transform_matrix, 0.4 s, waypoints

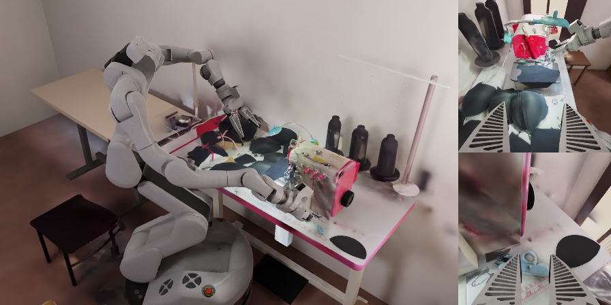R 758 -185 46, 71 25 -66, 44 -89 14, 55. L 430 195 233, 58 -38 -71, -55 -84 0, 104. Camera 530 -1547 1299, -9 82 -56, 99 11 0
right matrix: 0.553 0.442 0.706 0.758 0.392 -0.886 0.248 -0.185 0.735 0.139 -0.664 0.046; gripper: 0.055
left matrix: 0.600 -0.546 0.585 0.430 -0.389 -0.838 -0.383 0.195 0.699 0.002 -0.715 0.233; gripper: 0.104

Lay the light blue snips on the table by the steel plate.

right matrix: 0.552 0.436 0.711 0.770 0.387 -0.889 0.244 -0.181 0.738 0.141 -0.660 0.042; gripper: 0.040
left matrix: 0.598 -0.546 0.586 0.430 -0.389 -0.838 -0.383 0.195 0.700 0.001 -0.714 0.233; gripper: 0.105
